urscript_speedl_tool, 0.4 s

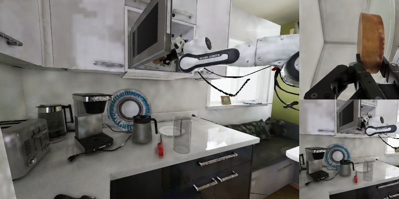R 86 -246 847, -65 2 76, 3 100 0, 31. Camera 368, 0 9 100, 100 -1 0

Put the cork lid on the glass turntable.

speedl(in_tool([-0.003, 0.002, 0.001, 0.00, 0.01, -0.02]), a=5)
rq_move(212)
